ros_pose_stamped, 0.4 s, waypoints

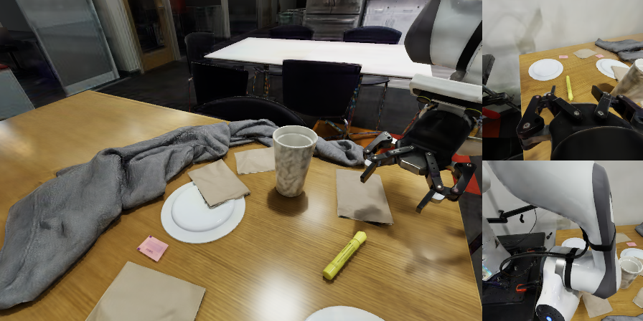R 409 -3 107, 37 80 -47, 91 -42 0, 88. Camera 483 348 396, 40 -69 -60, -88 -47 -5
pose: {position: {x: 0.4090, y: -0.0029, z: 0.1070}, orientation: {x: -0.722, y: -0.460, z: -0.436, w: 0.278}}
gripper: {position: 0.0876}

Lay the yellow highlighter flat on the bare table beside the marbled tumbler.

pose: {position: {x: 0.4090, y: -0.0030, z: 0.1096}, orientation: {x: -0.721, y: -0.461, z: -0.436, w: 0.278}}
gripper: {position: 0.0880}
